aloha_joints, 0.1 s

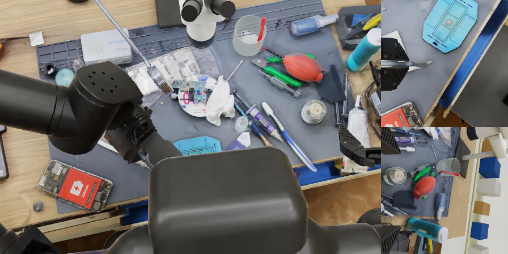R joints 68 -10 -48 -159 -33 35 28, 269 -340 153, 78 22 -58, 30 -95 3, 108. L joints 62 145 45 -140 21 38 -47, 263 114 68, 0 1 -100, -58 81 1, 9. Camera 24 32 1050, 28 -3 -96, -12 -99 0
[1.086, 2.531, 0.789, -2.443, 0.366, 0.659, -0.825, 0.09, 1.180, -0.173, -0.841, -2.779, -0.572, 0.613, 0.486, 1.00]

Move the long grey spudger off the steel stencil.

[1.108, 2.458, 0.819, -2.520, 0.460, 0.821, -0.763, 0.02, 1.180, -0.173, -0.841, -2.779, -0.572, 0.613, 0.486, 1.00]
